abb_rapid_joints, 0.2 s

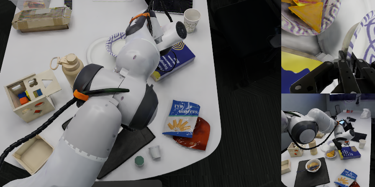R joints -32 67 12 -66 38 128 -27, 744 -182 99, 31 57 -76, 33 69 65, 11. Camera 12 -212 1087, 45 -1 -90, -2 -100 0
MoveAbsJ [-31.6,67.2,12.2,-65.7,38.2,127.6,-26.7], vmax, fine, tool0;
g_MoveTo 11.4;

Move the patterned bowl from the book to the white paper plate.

MoveAbsJ [-26.4,69.4,10.4,-61.1,34.6,126.4,-22.0], vmax, fine, tool0;
g_MoveTo 10.9;
